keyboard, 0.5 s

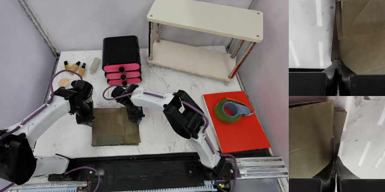R -54 841 343, 6 99 13, 98 -8 16, 0. L -271 774 305, 2 99 13, 99 -4 14, 0. Camera 858, -2 86 51, 100 2 0

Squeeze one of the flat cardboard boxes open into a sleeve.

R> a15 r2 j3 L> d6 f1 w3 i1 l3
